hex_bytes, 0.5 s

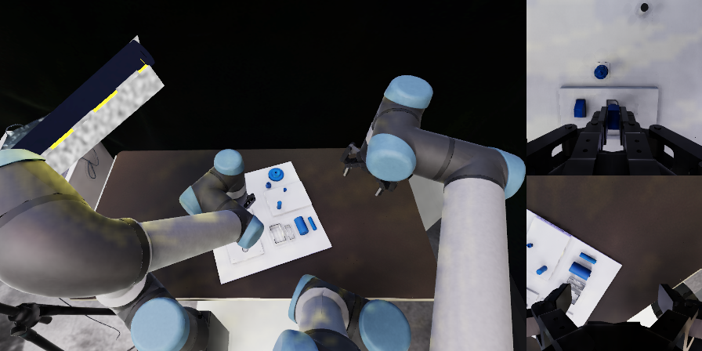R 251 625 414, -3 100 -1, 76 1 -66, 85. L -97 878 460, 0 100 1, 95 0 31, 11. Camera 934, -1 82 57, 100 1 0

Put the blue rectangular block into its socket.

8008008008008008000058007FB81D800800800FE8
